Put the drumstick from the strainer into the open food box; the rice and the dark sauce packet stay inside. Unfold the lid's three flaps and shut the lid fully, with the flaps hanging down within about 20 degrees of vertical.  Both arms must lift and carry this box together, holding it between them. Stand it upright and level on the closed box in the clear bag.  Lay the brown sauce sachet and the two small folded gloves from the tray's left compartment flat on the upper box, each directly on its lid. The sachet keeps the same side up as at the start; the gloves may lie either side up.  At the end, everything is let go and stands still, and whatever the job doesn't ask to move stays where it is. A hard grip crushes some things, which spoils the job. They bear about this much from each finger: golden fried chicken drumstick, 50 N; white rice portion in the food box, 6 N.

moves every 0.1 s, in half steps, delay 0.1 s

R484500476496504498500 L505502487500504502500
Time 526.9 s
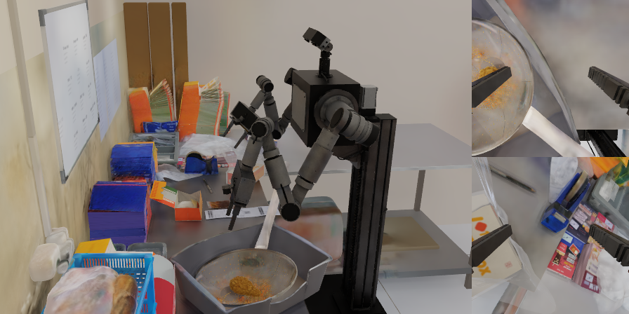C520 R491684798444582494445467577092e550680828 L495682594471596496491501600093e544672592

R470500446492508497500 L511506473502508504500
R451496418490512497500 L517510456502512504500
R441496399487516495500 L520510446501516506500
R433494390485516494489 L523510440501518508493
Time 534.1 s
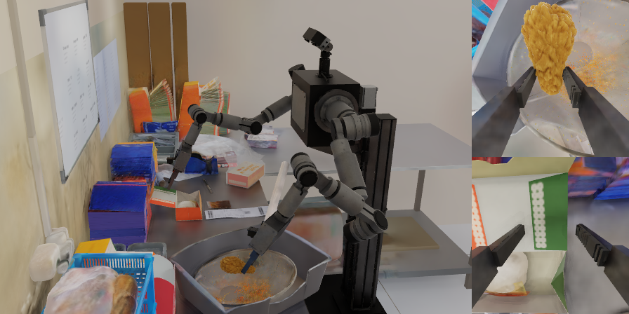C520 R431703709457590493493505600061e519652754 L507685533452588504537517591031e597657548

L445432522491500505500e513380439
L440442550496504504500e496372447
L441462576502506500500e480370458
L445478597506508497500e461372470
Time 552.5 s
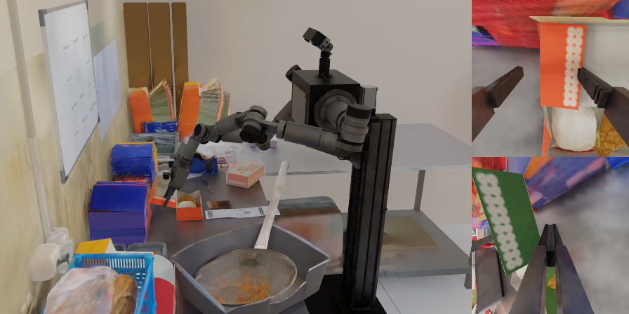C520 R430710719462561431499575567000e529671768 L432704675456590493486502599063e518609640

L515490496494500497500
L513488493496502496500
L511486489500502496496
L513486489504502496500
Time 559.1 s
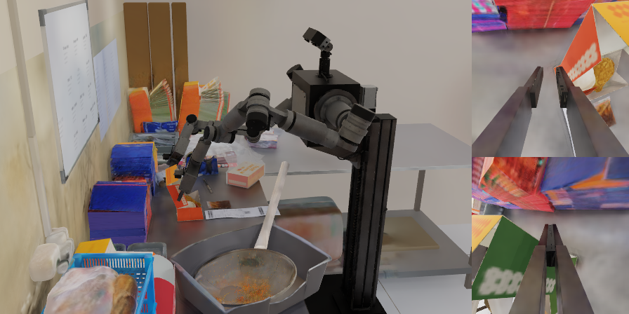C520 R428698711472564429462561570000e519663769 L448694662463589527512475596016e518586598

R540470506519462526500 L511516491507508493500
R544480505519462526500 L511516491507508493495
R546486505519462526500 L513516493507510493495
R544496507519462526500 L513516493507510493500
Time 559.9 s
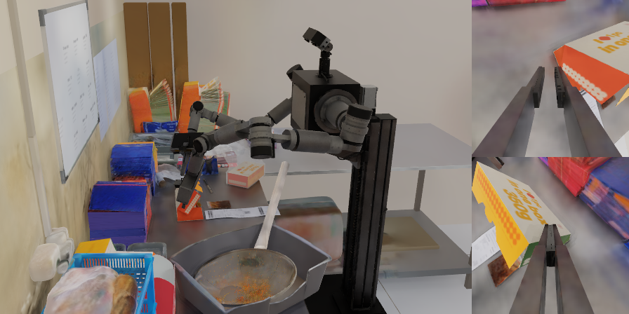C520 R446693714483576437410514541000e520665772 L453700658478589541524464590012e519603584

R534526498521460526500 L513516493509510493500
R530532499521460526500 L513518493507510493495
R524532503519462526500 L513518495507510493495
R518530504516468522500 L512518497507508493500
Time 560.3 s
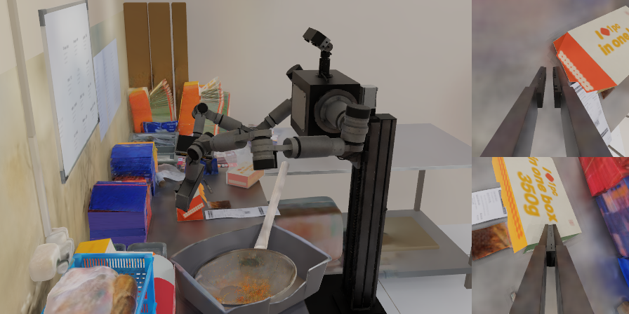C520 R452699713485582445401490512000e522668773 L455703657486587547530458586007e519610582

R514528502514472518500 L512520499507508493500
R510528501511480513500 L508522503505508494495
R506526503507486509500 L507522507503506494495
R506526503504492504500 L505520511502504496500
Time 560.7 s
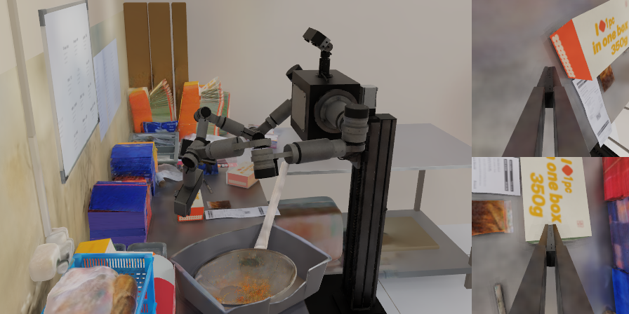C520 R455705714485585450403478491000e524671775 L457708656493586551532454582000e519617583

R504526500502496504500 L503518512
R502516500 L501518512
R502504500 L498518514502502500500
R497482512500500498514 L500516514
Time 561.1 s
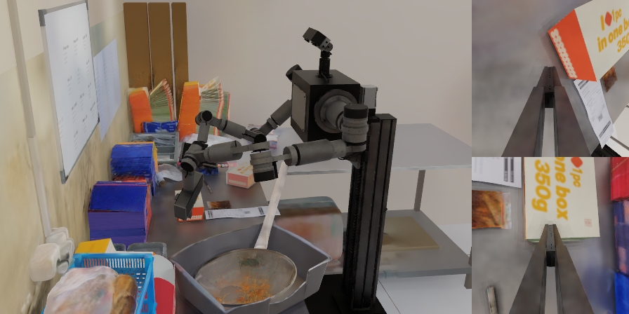C520 R456709714484585450404475488000e526672776 L457711659495585552533452581000e519620586

R493464523500500498513 L500516514
R483478530500500500527 L498516516
R474498535500500502519 L498516516
R472508537500500500530 L498516516
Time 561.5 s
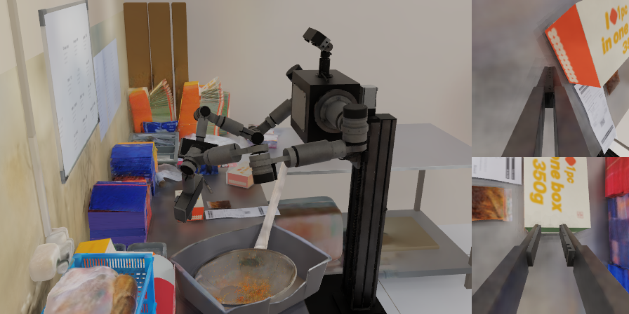C520 R454705719485586451404476488027e523671778 L457715662495585553534452581000e518623589

R470512535500500500520 L498516516
R475532527500500500522 L498518516
R482550518500500500512 L500516516
R491554505500502500505 L501508508
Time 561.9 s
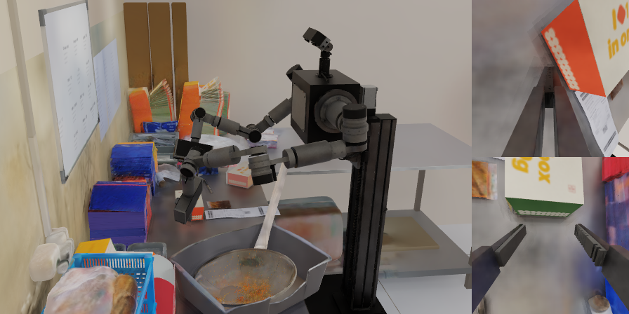C520 R448710725485586451404476487060e521670782 L457718665495585553534452581000e518626592

R498558498
R502534496
R502508498
hold
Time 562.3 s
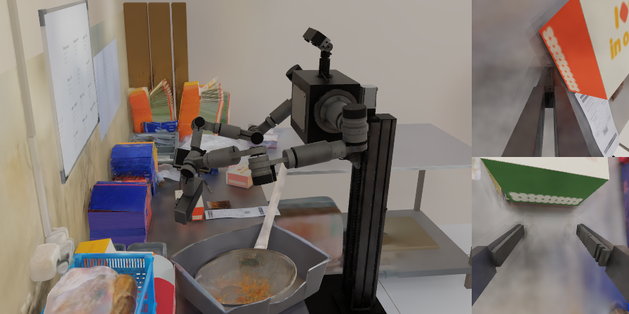C520 R447719726485586451403476489063e523672783 L457719666495585553534452581000e517626593

hold
R498500486500496500500 L501504506
R497500472500492500500 L503506512
R499500472500494500500 L500504516
R501500474 L498500518
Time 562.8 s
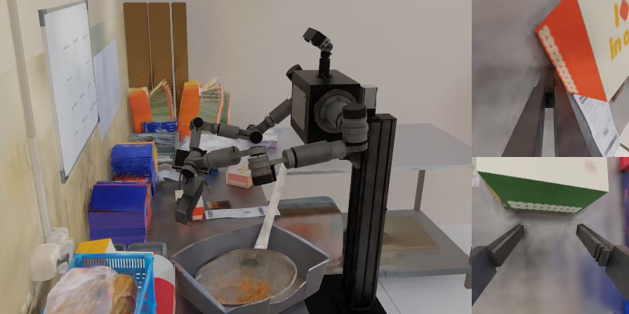C520 R447719722486586450404476486063e522671782 L457720668495585553534452581000e517627594

R502500478 L498500516
R502500482 L499500512
R504500484 L499500510
R503500486 L499500510
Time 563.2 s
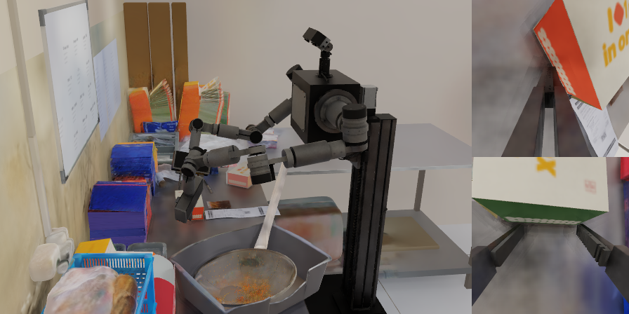C520 R447719718487586450404476485063e522670779 L456720671495585553534452581000e517627597

R501500490 L499500508
R501500492 L499500506
R501498492 L499500506
R503498492 L499500508
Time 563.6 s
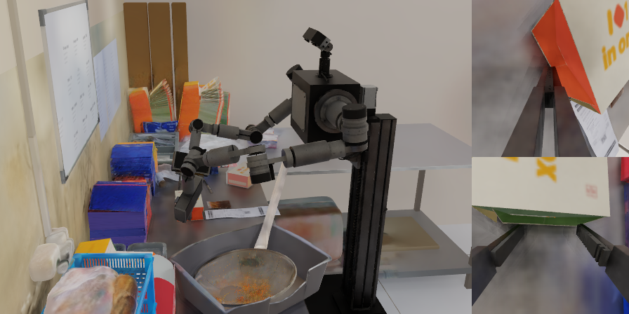C520 R447719717486586451404476485063e522670778 L456720671495585552534452581000e516627598

R503500490 L499500508
R503500490 L499500508
R503498488 L499500512
R504498484 L498500514
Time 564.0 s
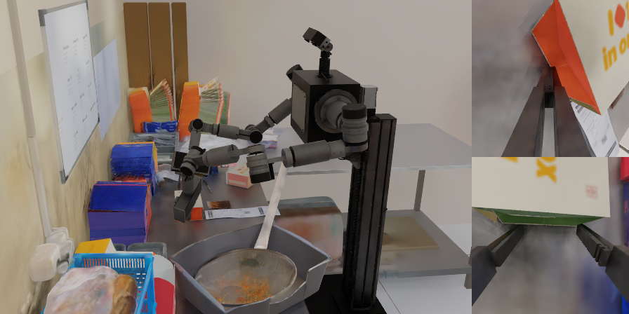C520 R447719717486587452404476485063e522670778 L455720671495586551534453582000e516627599

R504498480 L498500520
R505498472 L497500526
R505488474 L497492524
R505480474 L498482522
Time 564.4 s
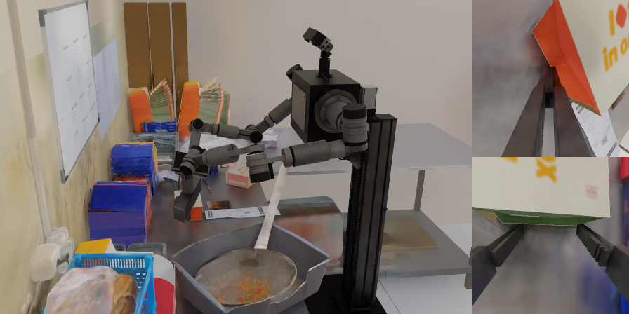C520 R447719717485587453404476485063e521669777 L455720671495586550533454582000e516627600

R507466477 L500468520
R506456479 L502456520
R504470478 L498470520
R504488478 L498488520
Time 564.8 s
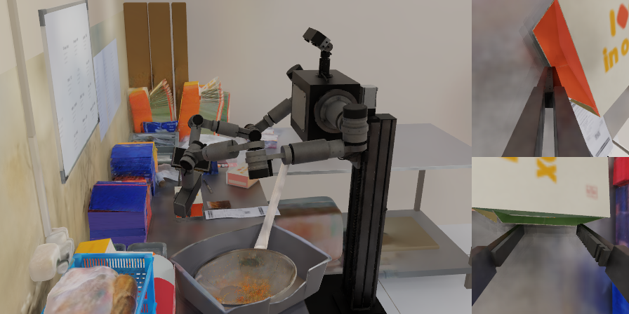C520 R447714717486587453404477485063e520668777 L455716671495587550533454583000e516624598

R506496479 L500494520
R504494478 L502494520
R504494478 L502494520
R506496479 L500494520
R504496478 L500494520
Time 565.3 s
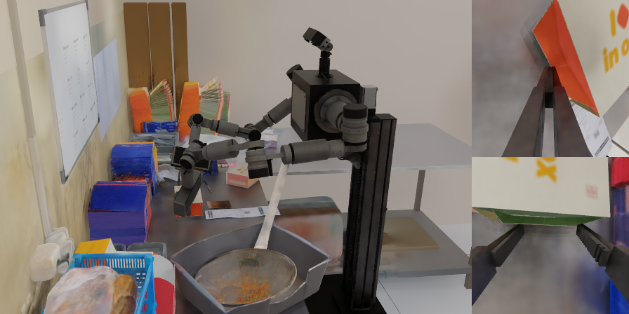C520 R447714717486587453404477485063e520668777 L455715671495587550532455583000e516623598

R504494480 L500494520
R506494479 L502494520
R506496481 L502494520
R504496478 L500494520
R504494478 L500494520
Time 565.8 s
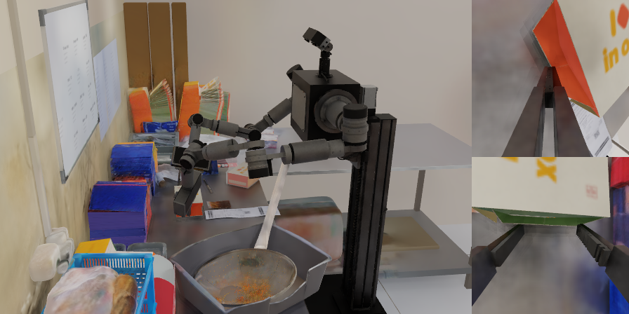C520 R447714717486587453404476485063e520668777 L455715671495587549532455583000e516623598

R504494480 L502494520
R506496481 L500494520
R506496479 L500494520
R504494480 L500494520
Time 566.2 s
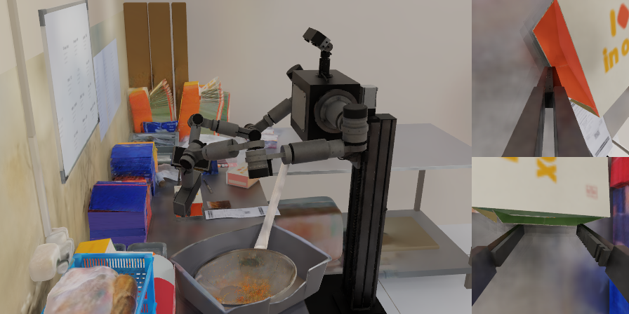C520 R447714716486587453404476485063e520668777 L455715671495587549533455583000e516623598

R504494480 L502494520
R509478487 L507478529
R515462494 L510460535
R520446504 L511444545
R523440513 L514438554
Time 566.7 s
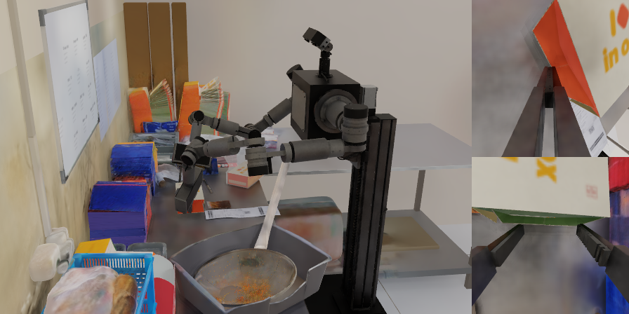C520 R449709717486587453404477485063e520668777 L457710671495587550532454583000e516619596

R529444525498502500500 L521442567
R538448536496504500500 L525444581
R551470550496510500500 L532464596504500498500
R558488559496514500500 L536482598
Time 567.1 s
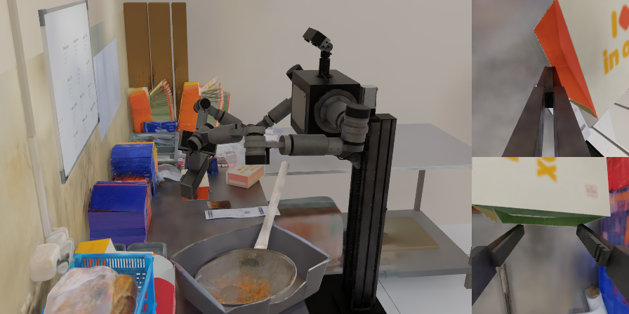C520 R455697725484587453404476488063e522670780 L462700679495587550532454583000e515611596

R560494563496516500500 L538492599504500498500
R562498563496516500500 L541494609506502501500
R564500563496516500500 L544494611506500499500
R562500563496516500500 L546494614
